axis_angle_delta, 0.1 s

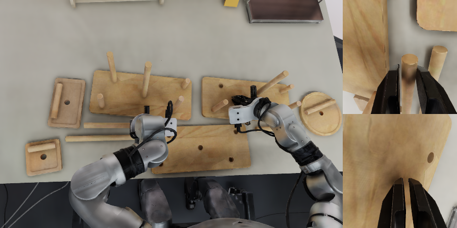R 392 -114 26, 54 33 -78, 73 27 62, 4. L 292 193 36, 25 18 -95, -97 -3 -26, 14. Camera 146 204 704, 26 -15 -95, 0 -99 16

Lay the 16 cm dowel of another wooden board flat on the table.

right position: -0.2 -0.1 -0.2; rotation: -0.35 0.92 0.20 0.9; gripper: 0.5
left position: 0.0 0.1 -0.1; rotation: -0.24 -0.78 0.58 0.1; gripper: 0.0
